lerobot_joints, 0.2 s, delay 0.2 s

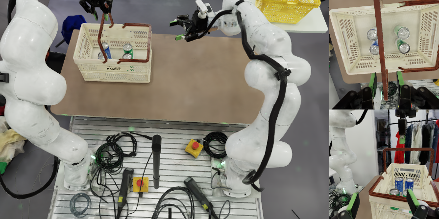R joints -8 24 19 -97 79 85 -119, 542 -41 311, -35 94 0, 94 35 0, 87. L joints -23 0 10 -85 -1 86 -13, 536 282 379, 0 -3 -100, 2 -100 3, 40. Camera -268 -20 1130, 43 0 -90, 4 -100 2
{"right_j1.pos": -8.0, "right_j2.pos": 24.3, "right_j3.pos": 19.3, "right_j4.pos": -97.4, "right_j5.pos": 78.6, "right_j6.pos": 84.9, "right_j7.pos": -118.6, "right_grip.pos": 100, "left_j1.pos": -23.1, "left_j2.pos": -0.3, "left_j3.pos": 9.9, "left_j4.pos": -85.3, "left_j5.pos": -1.2, "left_j6.pos": 86.0, "left_j7.pos": -12.8, "left_grip.pos": 46}

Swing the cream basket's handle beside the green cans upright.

{"right_j1.pos": -8.0, "right_j2.pos": 24.3, "right_j3.pos": 19.3, "right_j4.pos": -97.4, "right_j5.pos": 78.6, "right_j6.pos": 84.9, "right_j7.pos": -118.6, "right_grip.pos": 100, "left_j1.pos": -26.6, "left_j2.pos": 3.2, "left_j3.pos": 6.7, "left_j4.pos": -83.7, "left_j5.pos": 0.4, "left_j6.pos": 87.2, "left_j7.pos": -19.2, "left_grip.pos": 46}
